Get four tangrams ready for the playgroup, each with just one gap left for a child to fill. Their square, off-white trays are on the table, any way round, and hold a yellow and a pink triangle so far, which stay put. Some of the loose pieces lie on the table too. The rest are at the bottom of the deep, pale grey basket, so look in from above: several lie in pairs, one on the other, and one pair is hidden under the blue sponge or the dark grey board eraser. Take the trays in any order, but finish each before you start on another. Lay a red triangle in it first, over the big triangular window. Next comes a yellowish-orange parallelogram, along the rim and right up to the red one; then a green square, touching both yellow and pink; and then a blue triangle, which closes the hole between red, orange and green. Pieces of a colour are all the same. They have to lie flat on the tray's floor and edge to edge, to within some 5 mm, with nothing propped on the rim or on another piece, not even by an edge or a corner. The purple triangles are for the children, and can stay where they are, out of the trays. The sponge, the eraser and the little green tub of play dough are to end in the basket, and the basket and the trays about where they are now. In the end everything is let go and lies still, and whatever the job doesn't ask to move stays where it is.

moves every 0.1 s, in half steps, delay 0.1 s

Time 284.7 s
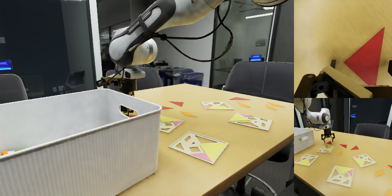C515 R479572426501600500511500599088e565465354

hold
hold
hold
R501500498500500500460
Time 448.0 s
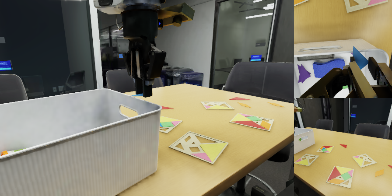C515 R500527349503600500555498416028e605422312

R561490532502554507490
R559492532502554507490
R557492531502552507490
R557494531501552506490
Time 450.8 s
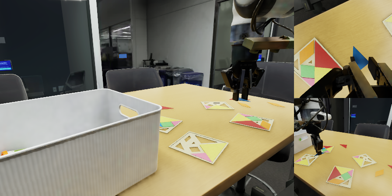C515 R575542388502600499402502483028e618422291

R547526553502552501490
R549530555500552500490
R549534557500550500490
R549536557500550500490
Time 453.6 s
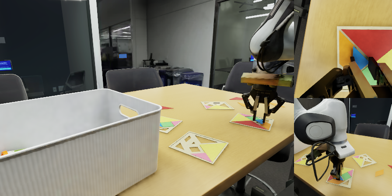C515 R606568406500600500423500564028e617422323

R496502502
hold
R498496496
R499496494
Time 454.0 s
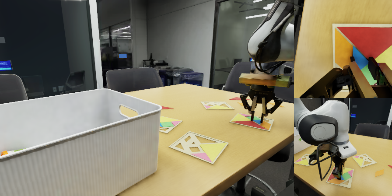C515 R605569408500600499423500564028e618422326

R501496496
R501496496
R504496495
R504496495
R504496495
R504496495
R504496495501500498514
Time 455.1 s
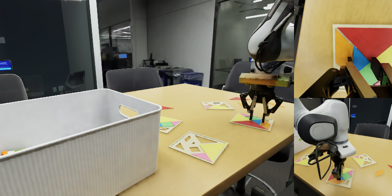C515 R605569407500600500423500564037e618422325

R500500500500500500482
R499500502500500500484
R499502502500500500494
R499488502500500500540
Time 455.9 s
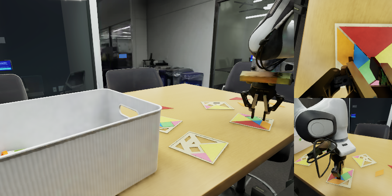C515 R606566407501600500424501564039e617422321

R492448501499498504540
R487474500499496504533
R484492498496496505525
R482500497495494506516
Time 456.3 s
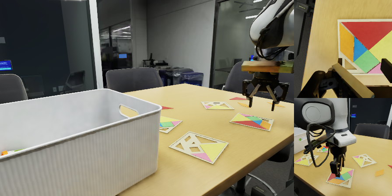C515 R607558408503600502425501566073e616421313

R482502497495494506508
R484500501496496505500
R490500503
R495500506
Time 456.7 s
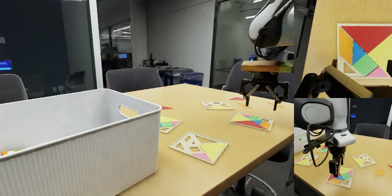C515 R605558407501600500423501564085e616421313

R498500506
R501500506
R501502506
R500504503
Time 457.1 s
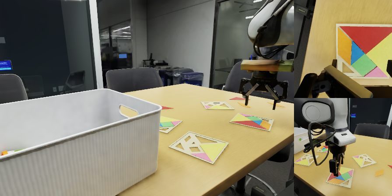C515 R605557407501600500423501564085e616421313

R499504502
hold
hold
hold
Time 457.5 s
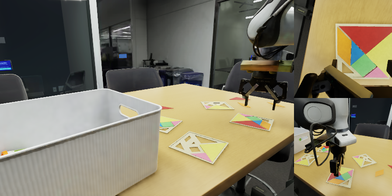C515 R605558407500600499423501564085e616421314

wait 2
R509500527500514500500
R519500552500528500500
R526502578500536500500
R533506593498538499500
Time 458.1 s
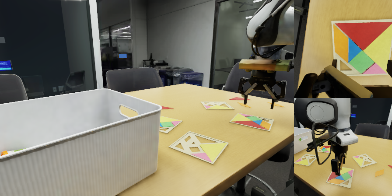C515 R605557411499600500427499569085e617421317

R538510599497538498500
R529512575497528498500
R529512575497528498500
R530512580498528496500
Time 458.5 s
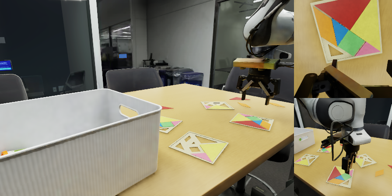C515 R609557423499600500439499579085e619423327

R534508591498532496500
R527506571498526496500
R529508575498526496500
R530510580498528496500
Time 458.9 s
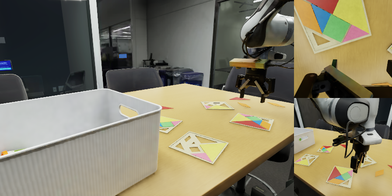C515 R613558434499600500449499586085e622425336

R531508591500532497500
R526508572500526497500
R526510575500526497500
R527510581498528496500
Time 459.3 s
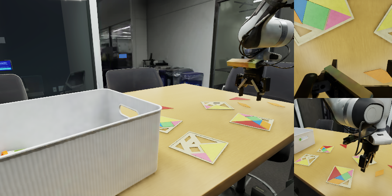C515 R616559444499600500460499592085e624429345

R530508593498532496500
R523506573498524496500
R522510577500526497500
R523512583500528497500
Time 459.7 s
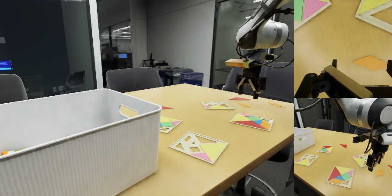C515 R620560455499600500472500596085e626434353

R524510594498532496500
R519508575498524496500
R520512580498526496500
R522514584499528494500
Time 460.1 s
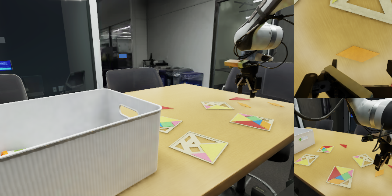C515 R623561465498600499484500599085e627439360

R525514597501532496500
R519510577501526496500
R521514581500526497500
R523516585500528497500
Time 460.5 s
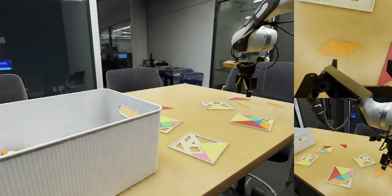C515 R626563476499600500496500600085e628446368

R524516591500530497500
R518516579500526497500
R512522570500520497500
R508524559501514498500
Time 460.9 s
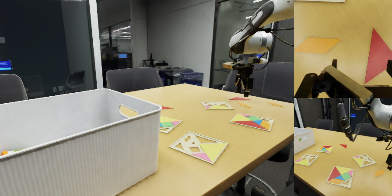C515 R630565486499600499507501600085e629455375

R509524552501510498500
R508520546501508498500
R508514539500506500500
R506510535500506500500
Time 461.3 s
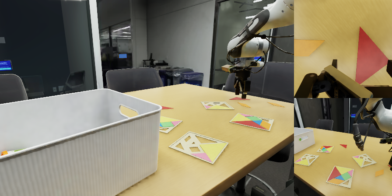C515 R631570491500600499509501600085e629462379

R506508532
R505506529
R505506526
R505506524
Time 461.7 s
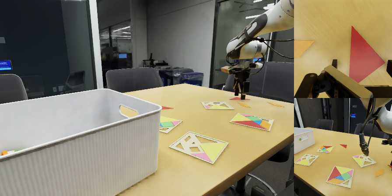C515 R632571494499600499510501600085e629466381

R504502521
R504500515
R503496512
R503494510
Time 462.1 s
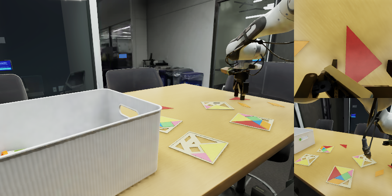C515 R632573496499600499510501599085e629469383

R501494508
R501494508
R501494506
R502498504
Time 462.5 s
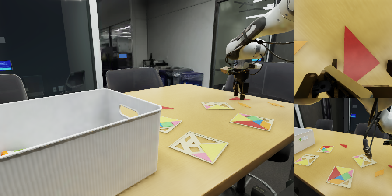C515 R632572497499600499510501599085e629470383

hold
hold
hold
hold
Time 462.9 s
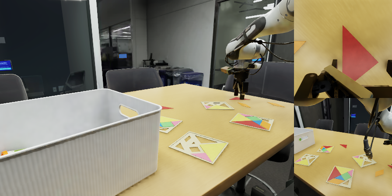C515 R633572497499600499511501599085e629470383

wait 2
R497498498
R495496496501498498500
R495496496
R498496496
R501496496
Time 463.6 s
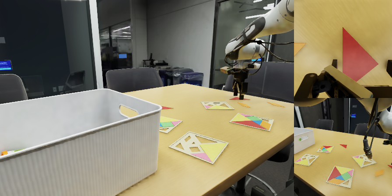C515 R632572497499600499511501599085e629470383

R504496495
R504496495
R501496496
R501496496
R499496494
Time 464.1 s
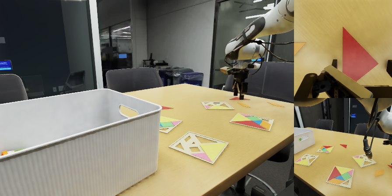C515 R632572497500600499511501599085e629470383

R499496494
R499498494
R499498494
hold
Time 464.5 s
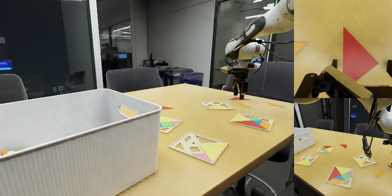C515 R632572497500600500511500599085e629469383

hold
hold
hold
hold
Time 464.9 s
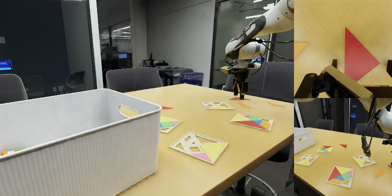C515 R632572496500600500511500599085e629468382

R500502503500500500460
R500502503500500500460
R500502503500500500460
R500502503500500500460
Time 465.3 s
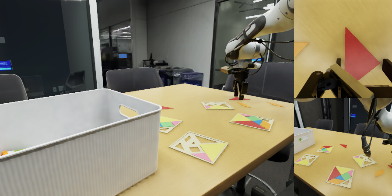C515 R632572496500600500511500599068e629468382

R500502503500500500460
R500502503500500500460
R500502503500500500460
R500502503500500500460
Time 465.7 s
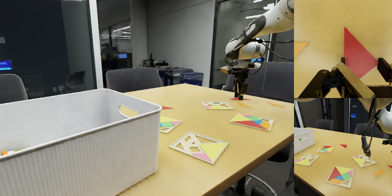C515 R632572496500600500511500599059e629468382

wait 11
R497492500
R495482496
R487470488499482502490
R477460477499466502490
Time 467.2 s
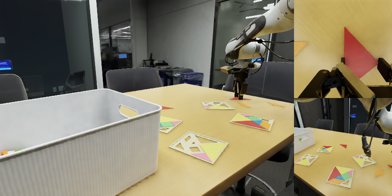C515 R632571497501600500510500599059e628468382

R464456465497452500490
R456454452497444500490
R452458438496440502490
R452462431496438502490
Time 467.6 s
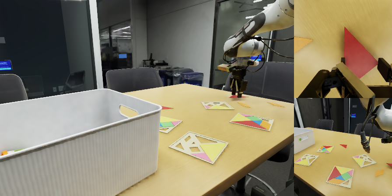C515 R629568497501600501494499600059e628466382

R454468428496438502490
R454472428499438502490
R457476427499438502490
R457478427499436502490
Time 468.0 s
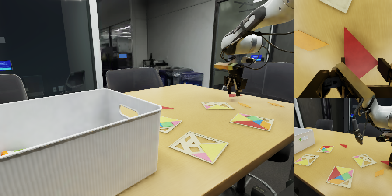C515 R621565491501600500463501593059e627460378

R458480426499436502490
R458482426499436502490
R458484426500438503490
R458484426500438503490
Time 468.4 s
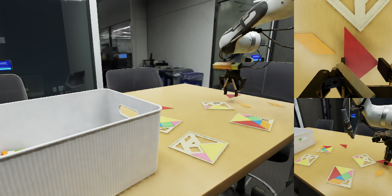C515 R614564485501600499438501579059e626454375

R460486427502438501490
R461488425500438500490
R461490425500436500490
R461492425500436500490
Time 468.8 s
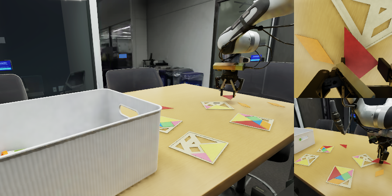C515 R607564479500600499419501558059e626450371

R463496429500436500490
R466498429500438500490
R479496441500454500490
R481498445502458501490
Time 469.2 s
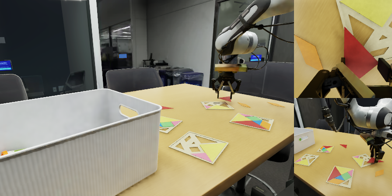C515 R600565473500600499406501533059e625447369

R486498449503460500490
R485500451503460500490
R491498456501468498490
R493498460500478500490
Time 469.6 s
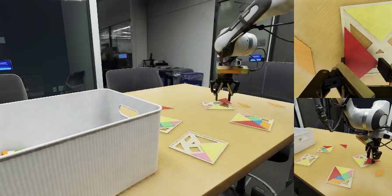C515 R597567470500600499401500517059e625446368

R498500463500486500490
R498502466502490501490
R500504467503490500490
R497506468503492500490
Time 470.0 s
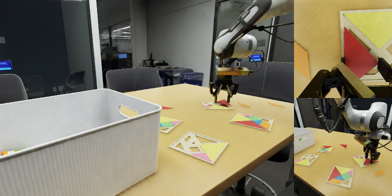C515 R596569468500600499401500513059e625446368

R499504469501492498490
R499498472500494500490
R499494474500494500490
R499494474500494500490
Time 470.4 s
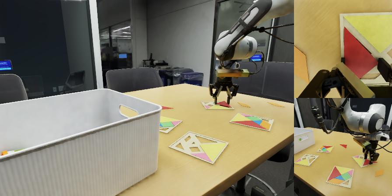C515 R595570467500600499401500512059e625446368

R499494474500494500490
R499494474500494500490
R501494476
R503494480
R504494488
R504494495
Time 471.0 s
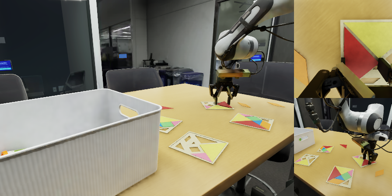C515 R595570464501600499400501510059e625444366

hold
hold
R498502503
R498502503
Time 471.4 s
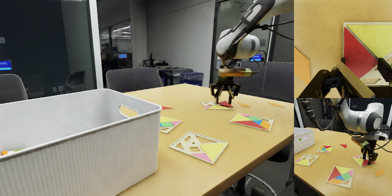C515 R596569463501600499400501509059e625443365

R498502503
R498502503
R498502503
R498502503
R498502503
R498502503
R493504502500498500490
R492504501
R492504501
R494506501
R496506502
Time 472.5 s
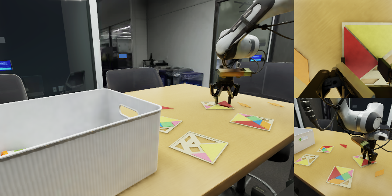C515 R595569463500600499400500509059e625443365

R497506500
R497506500
R497504500
R499504502
hold
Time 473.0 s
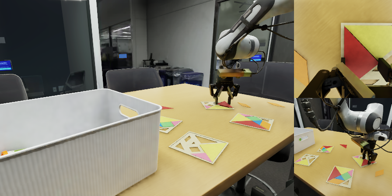C515 R595570463500600499400500509059e625444365

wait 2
R502498504
R503498502
R503498502
R503498502
R505498504
R505498504
R502498504
hold
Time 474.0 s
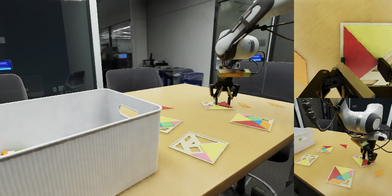C515 R595570463500600499400500508059e625444366

hold
hold
hold
hold
hold
R501500498
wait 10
R500500497
R501500496
hold
hold
hold
hold
R500500497502500501514
R500500497502500501509
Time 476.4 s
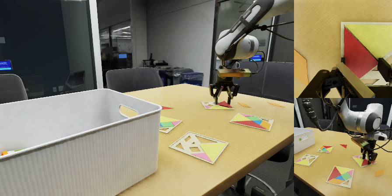C515 R595570463501600499400501508059e625444366

R500500497502500501509
hold
R500486497
R500472497
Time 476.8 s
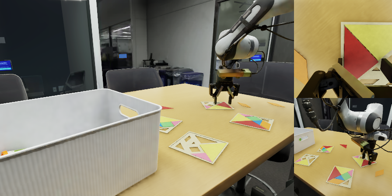C515 R595570463501600499400501508068e625444365

R501442498
R500414497
R499424494
R497444490
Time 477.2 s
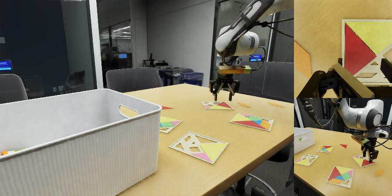C515 R595564464501600501400501509068e624442364

R496468489
R496488489495498504500
R496494489495498504500
R494494491496498505500
